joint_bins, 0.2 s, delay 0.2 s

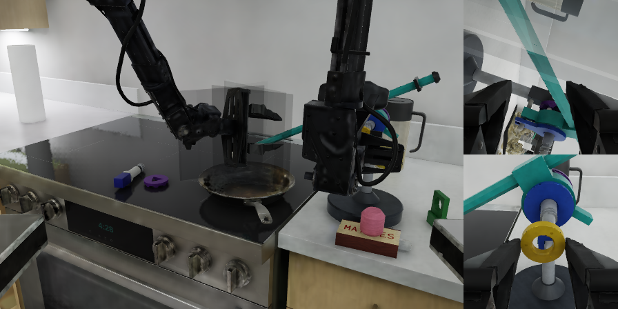R joints 40 44 44 65 -90 -1, 388 -216 191, 90 -43 0, -43 -90 0, 36. L joints -29 49 5 37 -49 -123, 498 -82 170, 56 -80 -21, 32 -3 95, 45. Camera -290 7 397, 94 0 -33, 0 -100 0

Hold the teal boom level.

128 127 128 128 128 128 74 128 128 127 128 128 128 152
